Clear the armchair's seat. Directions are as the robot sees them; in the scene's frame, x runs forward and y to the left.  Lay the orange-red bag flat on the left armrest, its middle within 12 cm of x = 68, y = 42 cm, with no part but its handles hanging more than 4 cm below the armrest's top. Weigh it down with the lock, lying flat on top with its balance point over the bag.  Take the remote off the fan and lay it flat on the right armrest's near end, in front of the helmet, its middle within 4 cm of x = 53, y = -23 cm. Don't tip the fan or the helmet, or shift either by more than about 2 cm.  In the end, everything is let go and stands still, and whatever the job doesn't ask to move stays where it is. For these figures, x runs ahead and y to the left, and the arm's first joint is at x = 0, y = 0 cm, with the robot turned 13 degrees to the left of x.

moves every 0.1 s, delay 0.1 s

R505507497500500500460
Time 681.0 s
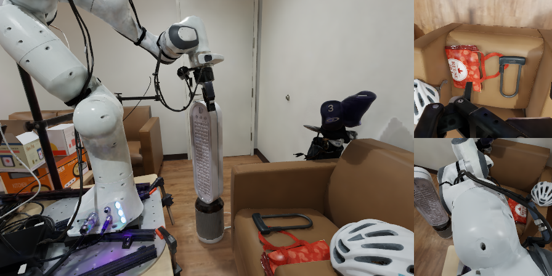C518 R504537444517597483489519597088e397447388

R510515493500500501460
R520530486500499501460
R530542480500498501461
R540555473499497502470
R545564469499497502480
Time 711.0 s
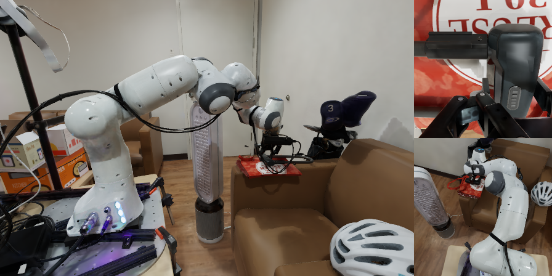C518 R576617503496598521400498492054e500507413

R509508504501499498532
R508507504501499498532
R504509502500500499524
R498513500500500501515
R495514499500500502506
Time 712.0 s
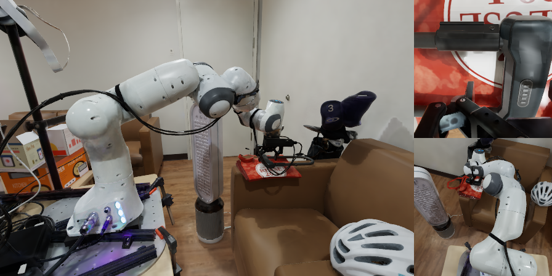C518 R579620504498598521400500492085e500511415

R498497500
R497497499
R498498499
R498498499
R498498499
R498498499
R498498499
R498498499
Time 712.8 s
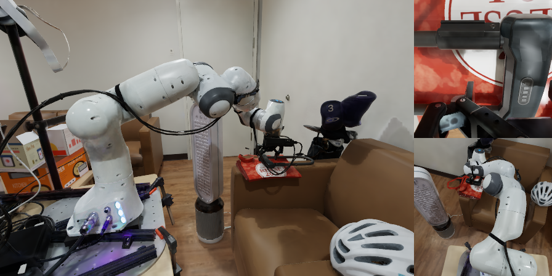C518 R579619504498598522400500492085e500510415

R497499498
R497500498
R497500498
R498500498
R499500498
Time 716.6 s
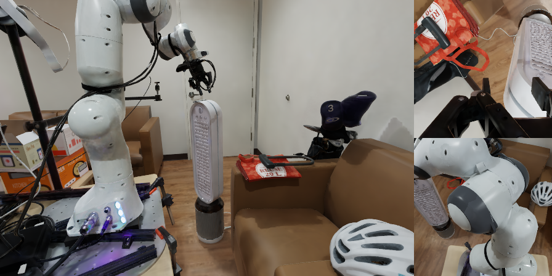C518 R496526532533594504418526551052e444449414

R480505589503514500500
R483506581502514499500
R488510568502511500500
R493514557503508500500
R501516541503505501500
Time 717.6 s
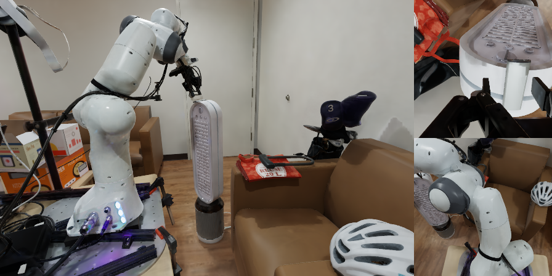C518 R484531562533594500426526563052e453469443

R506501513502502498500
R506501512502502498500
R506502511
R505501509
R504499505
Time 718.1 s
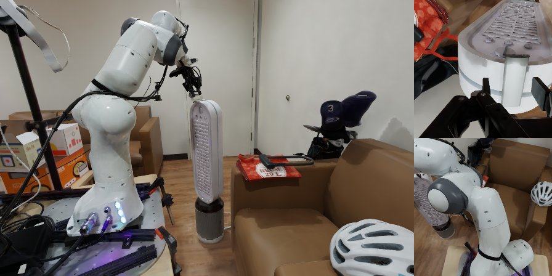C518 R485532564535594501428527564052e453471444

R502498502
R501497500
R500497499
R499498499
R499499498
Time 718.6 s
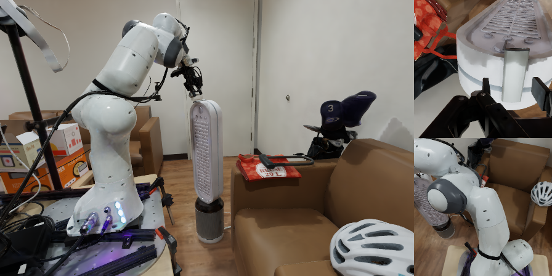C518 R486531565535594501428526565052e453472445

R499500498
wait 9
R501499499
R501498499
hold
hold
hold
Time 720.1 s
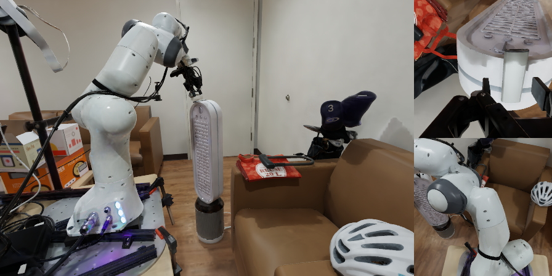C518 R485531565535594501428526564052e453472445

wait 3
R502506506
R504511511
R506516515
R507520520
R506520520
R505519519
R504517516
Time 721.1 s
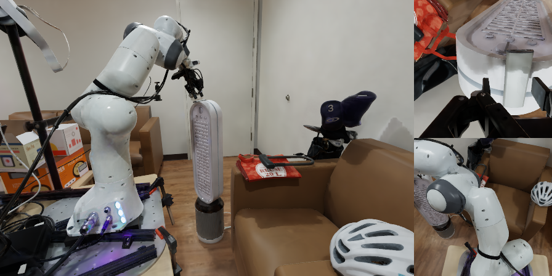C518 R487535566536593500429528564052e453474447

R504516514
R504514512
R504513511
R503511511
R502509510
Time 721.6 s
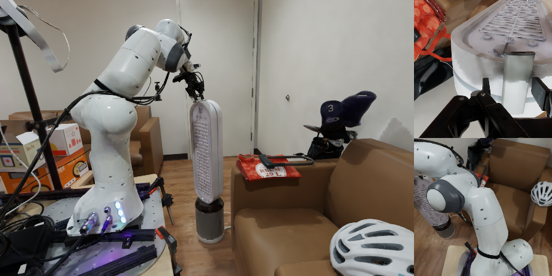C518 R488539567535594499428527564052e454476448

R502507510
R502506510
R502506509502499499460
R502506509502499499460
R501506508501500500460
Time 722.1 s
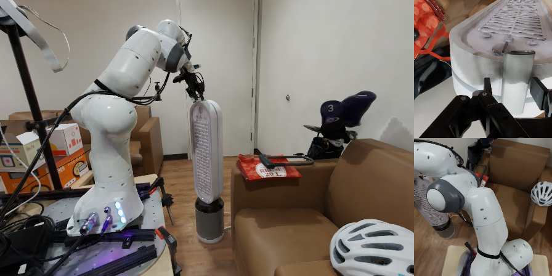C518 R488540567535594500428527564045e454476448

R501505505500500500461
R502504503500501500469
R502504502500501500469
R502504502500501500469
R502504502
R502504502
R502504502
R502504502
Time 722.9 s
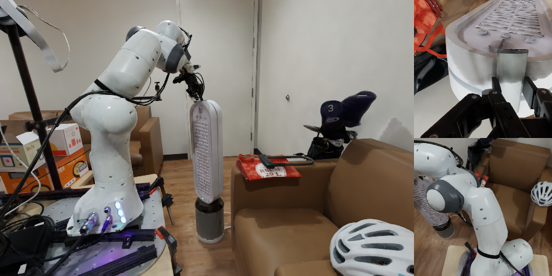C518 R488540569536593502428527564031e454477449

R501497501
R500490500
R500482499
R499475499
R497473498
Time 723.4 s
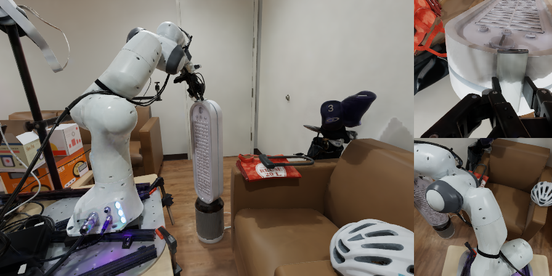C518 R489540570536593502429526565031e454477449

R495474497
R495480496498498501490
R495485496498498501490
R496488495498498501490
R496490495498497501490
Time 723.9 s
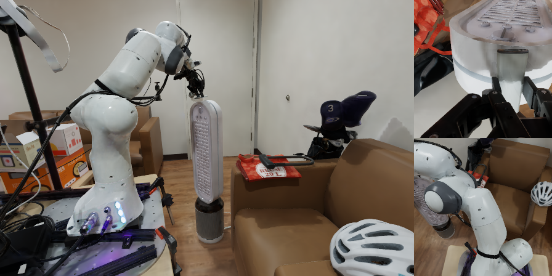C518 R490535570536593502430526566031e453478450

R495490495497497501490
R495490495498497501490
R495490496
R495492497
R496495496
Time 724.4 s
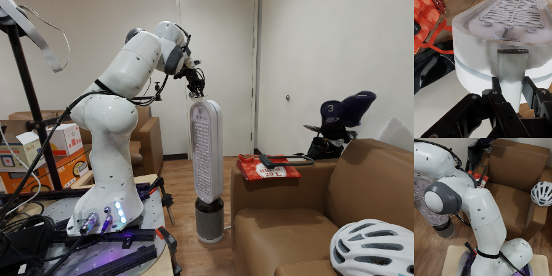C518 R489534570536593502428527564031e453478450

R497496497
R497498497
R498499497
R499500498
R500501498
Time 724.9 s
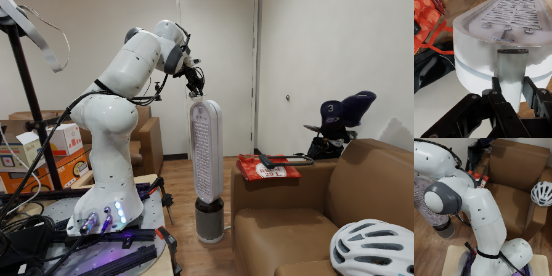C518 R488532570535594502428526564031e452477450

R501501498
R501501498
R501501498
hold
hold
hold
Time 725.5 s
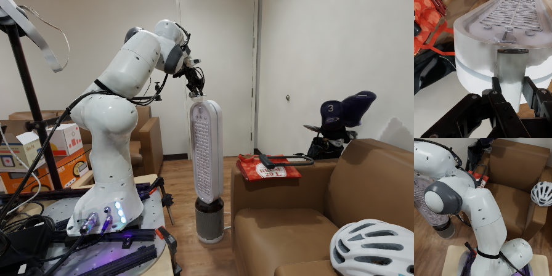C518 R489533569535594501428527564031e453477450

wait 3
R500501502
R500501502
R502499493501502500490
R505497483
R510492463502505500490
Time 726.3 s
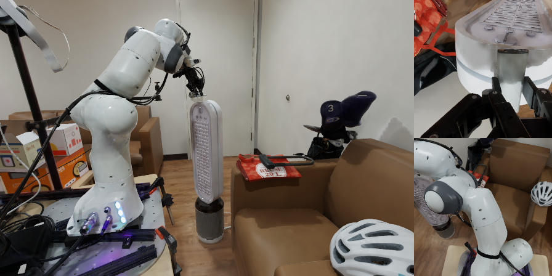C518 R489533568535594501428527564031e453475448

R514487446502507500490
R518485427502508499490
R520485413502508498490
R521491404501508497490
R521497399501508496490
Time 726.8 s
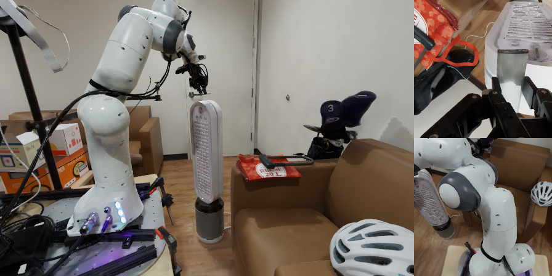C518 R495528549531595501431521570031e454461431

R521504399500507496490
R522507399500506495490
R522511402502511495490
R522513404503515495490
R522515408504515495490
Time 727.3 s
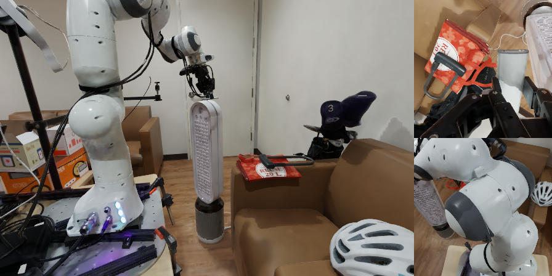C518 R504533514528596499441518578031e436446409

R521517412504513495490
R520518416504510495490
R519519419503508496490
R519520422503507497490
R519520425504506497490
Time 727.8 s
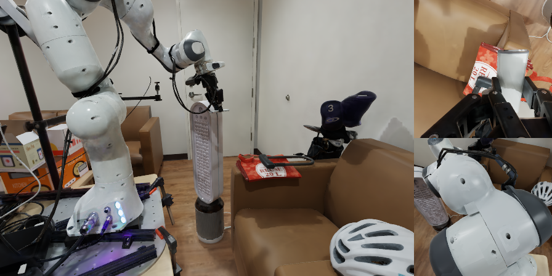C518 R514543479529596496458516589031e416443402

R520521427504506498490
R520522428503506498490
R520522429503506498490
R521522431503505499490
R522522431503505499490
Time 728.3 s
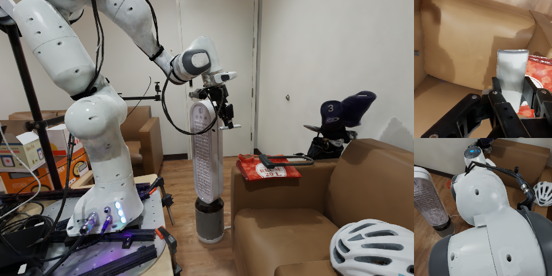C518 R522554446529596496471513595031e410444397

R524523432503505499490
R525523432503505499490
R527525433503505500490
R530527433503505500490
R533529432502505500490
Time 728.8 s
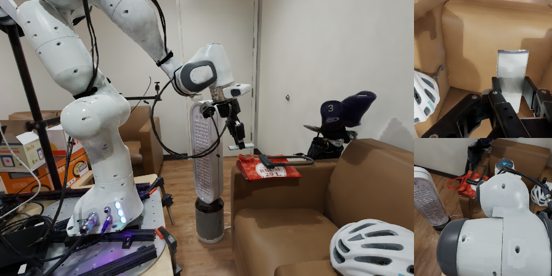C518 R529564415528596496485508599031e414443395

R535531431502505501490
R536533430501504501490
R538533429501504501490
R541533428501504501490
R543533429502507502490
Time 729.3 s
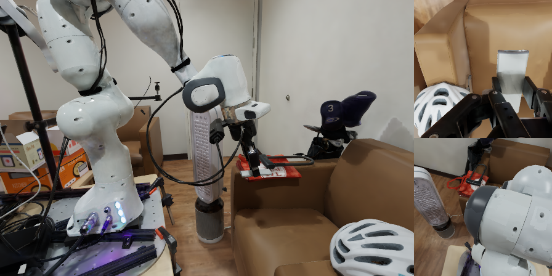C518 R536575384527596497498504600031e429442391

R544534430503509502490
R545539434503508502490
R547544436502507501490
R548556442
R550566448
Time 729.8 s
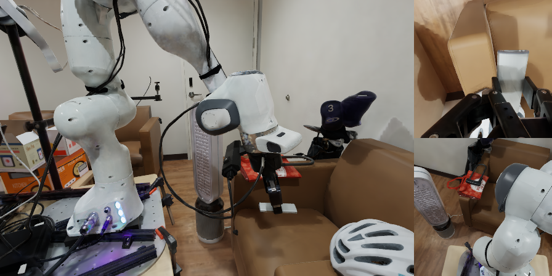C518 R544586356525597497514499599031e449447383

R549573462499497501490
R549576476500496500490
R545570490500495500490
R542562498500495499490
R536548503500495499490
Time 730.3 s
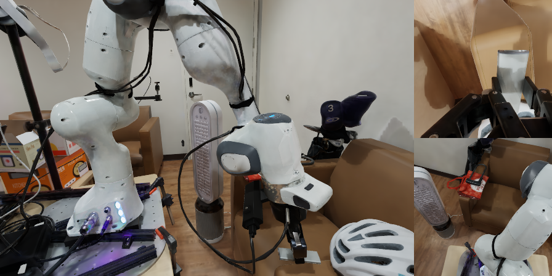C518 R552609342523597496517500599031e472460373

R532537506500495498490
R528530506500495498490
R524526506500496498490
R521524506500496498490
R519522507500496499490
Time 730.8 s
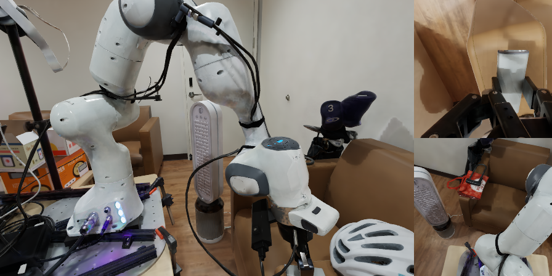C518 R556620341523597496516500599031e481469369

R519517507500496499490
R519512507500495499490
R519509508500495498490
R518507508500495498490
R517507508500496498519
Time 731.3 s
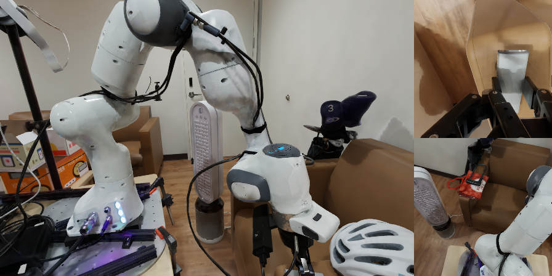C518 R557623341523597496516500599031e483472368

R516507508500496499519
R514507506500496499519
R510506504500497499512
R505504502
R502501500
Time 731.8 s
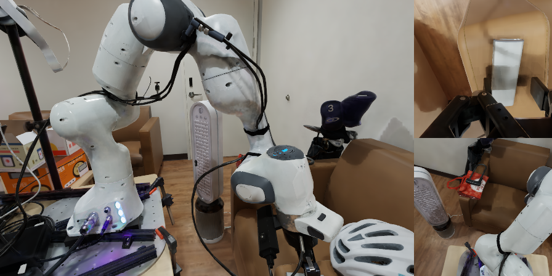C518 R561625343524597497513500599050e484474367

hold
R499498499
R498498500
R498498500
R498498501
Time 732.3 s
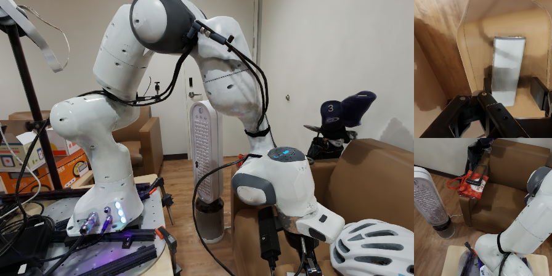C518 R561626343525597497512500599050e485475367

R498498501
R498498501
R498498501
R498498501
R498498501
R498498501
R498498501
R498498501
R499498501
R499498500
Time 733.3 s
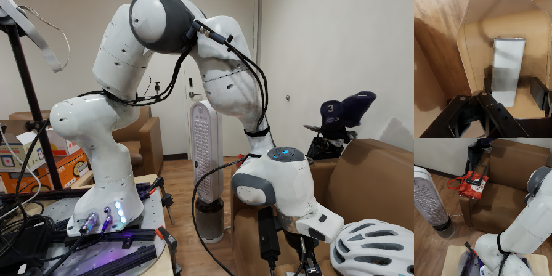C518 R561626343525597497512500599050e485474367

hold
hold
hold
hold
hold
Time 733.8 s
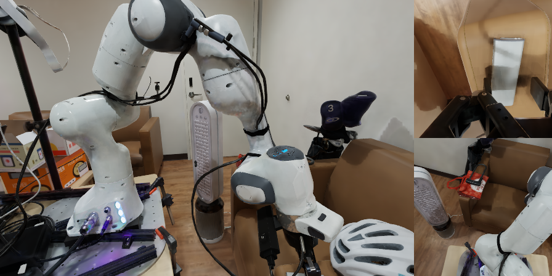C518 R561625343525597497512500599050e484473367

R497491500
R494481500
R488463499
R482448499
R479444500
R477446502
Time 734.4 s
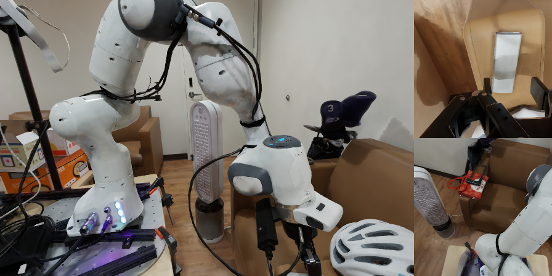C518 R559616342526596496513501599050e479468368

R479459503
R483471503
R488485502
R492494502
R495499501
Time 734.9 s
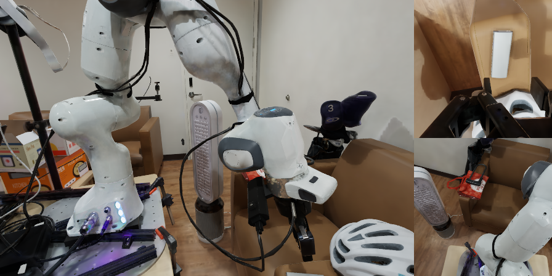C518 R555603342526596496513500599050e469458372

R497501500
hold
hold
hold
hold
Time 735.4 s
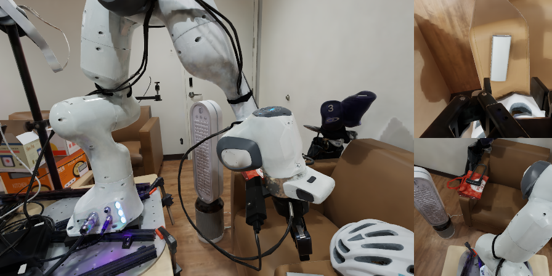C518 R553603342525597497512500599050e468457372

R502499499
R503499500
R503500500
R502501501
hold
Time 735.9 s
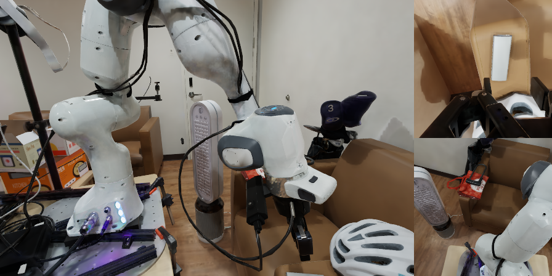C518 R553602342525597497513500599050e468457372

hold
hold
hold
hold
hold
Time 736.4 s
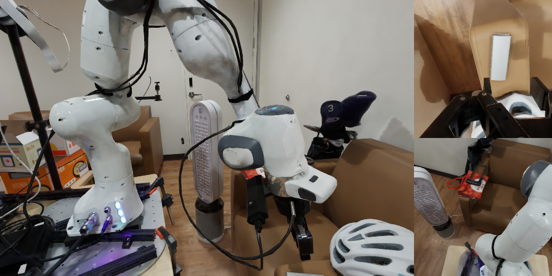C518 R553602342525597497512500599050e468457372

hold
hold
hold
hold
hold
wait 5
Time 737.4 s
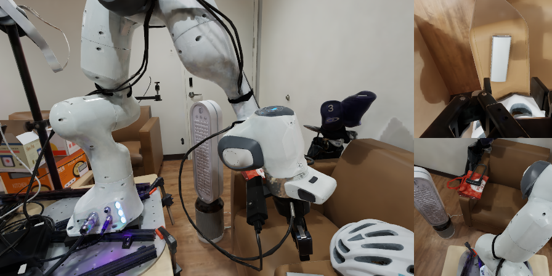C518 R553603342524597497512500599050e468457372

done
